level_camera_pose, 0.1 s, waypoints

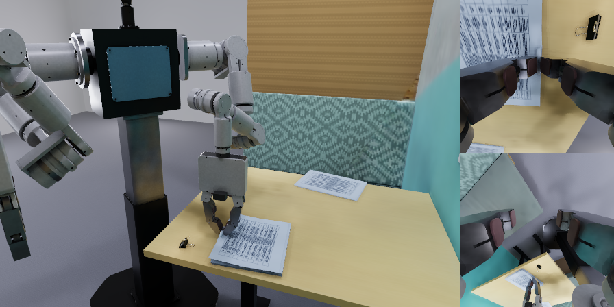R -507 472 676, 2 100 1, -54 0 84, 101. L -24 643 977, 0 100 1, -95 0 30, 16. Base. Head 16 52. Camera 672, 0 34 94, 100 0 0
R373618419502600501446500584101 L494661494500600501405500530016 B500500500 E500500

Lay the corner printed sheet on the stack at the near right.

L493661495500600501405500530015 E499500
